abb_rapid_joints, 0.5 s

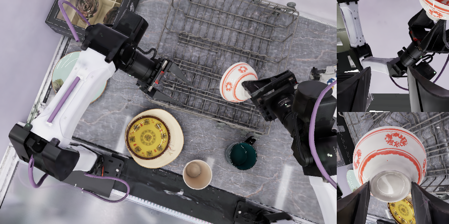R joints 27 85 81 -41 -2 62, 344 -82 245, 62 36 -70, -31 -70 -64, 51. L joints -9 95 88 -78 61 -83, 271 92 285, -11 -87 -48, 96 -22 18, 44. Camera 149 86 878, 11 4 -99, 32 -95 0
T_ROB_R: MoveAbsJ [27.1,84.8,81.2,-40.5,-1.5,61.5], vmax, fine, tool0;
T_ROB_R: g_MoveTo 50.9;
T_ROB_L: MoveAbsJ [-9.3,95.3,88.1,-78.4,60.9,-83.0], vmax, fine, tool0;
T_ROB_L: g_MoveTo 44.3;

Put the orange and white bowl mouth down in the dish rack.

T_ROB_R: MoveAbsJ [27.5,115.0,110.0,-68.8,14.3,45.8], vmax, fine, tool0;
T_ROB_R: g_MoveTo 9.8;
T_ROB_L: MoveAbsJ [-9.2,95.3,88.3,-78.7,61.3,-82.8], vmax, fine, tool0;
T_ROB_L: g_MoveTo 44.1;
